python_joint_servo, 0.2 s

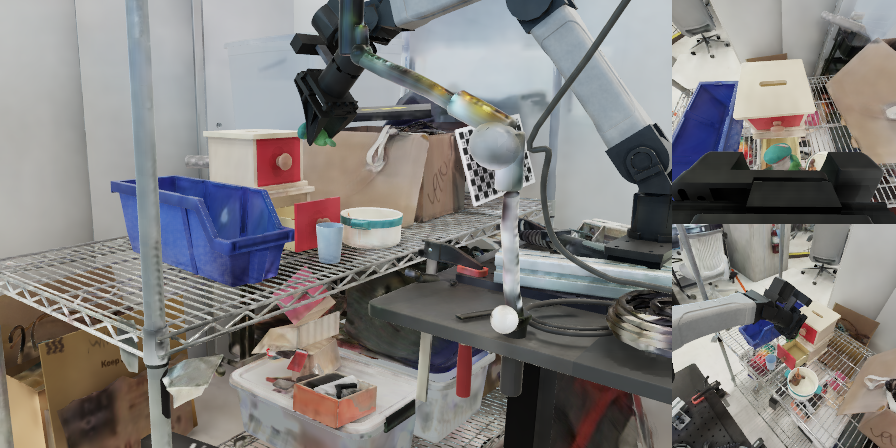R joints 7 126 111 -29 8 8, 570 55 211, 72 -5 -69, -7 -100 -1, 34. Camera -223 885 283, 66 -73 -20, -74 -67 0
arm.servo_j([0.128, 2.200, 1.934, -0.502, 0.143, 0.141])
arm.gripper.move(0.034)

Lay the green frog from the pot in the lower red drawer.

arm.servo_j([0.134, 2.266, 1.926, -0.468, 0.110, 0.108])
arm.gripper.move(0.010)
